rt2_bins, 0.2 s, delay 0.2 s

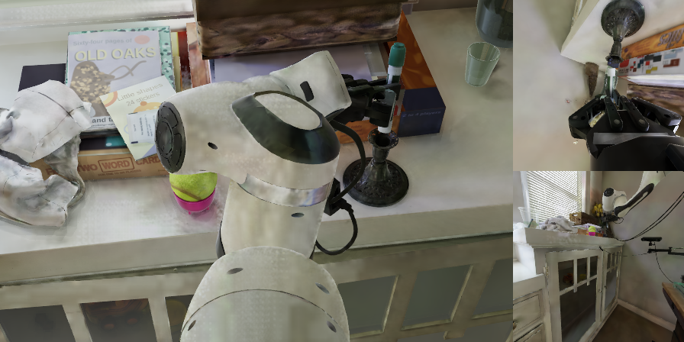R 673 -402 170, 31 -89 -34, 90 39 -20, 16. Camera 88 -14 770, 63 -23 -74, -34 -94 0

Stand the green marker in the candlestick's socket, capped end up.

0 128 128 122 127 129 128 254
